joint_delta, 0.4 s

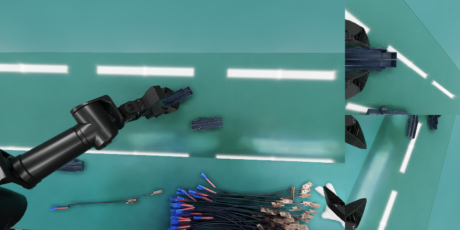R joints 26 -25 -45 -145 32 72 97, 273 -443 221, 53 23 -82, 38 -93 -1, 92. L joints 113 142 82 -81 63 19 -10, 524 29 26, 33 -62 -71, -87 -49 1, 44. Camera 412 -5 725, 6 6 -100, 3 -100 -6

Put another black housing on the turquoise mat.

L403363483344451526371456
